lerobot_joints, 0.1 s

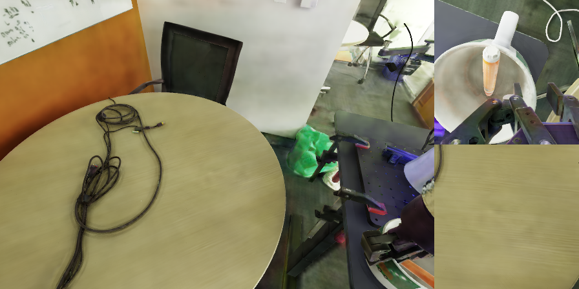R joints 9 -6 47 -170 17 162 109, 181 238 171, -6 -3 -100, 94 34 -7, 36. Camera 428 436 547, 19 -67 -71, -95 -31 4
{"j1.pos": 9.2, "j2.pos": -5.5, "j3.pos": 47.5, "j4.pos": -170.3, "j5.pos": 16.6, "j6.pos": 162.1, "j7.pos": 109.0, "grip.pos": 41}

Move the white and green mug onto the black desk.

{"j1.pos": 9.2, "j2.pos": -5.5, "j3.pos": 47.6, "j4.pos": -170.6, "j5.pos": 16.3, "j6.pos": 162.2, "j7.pos": 109.6, "grip.pos": 41}
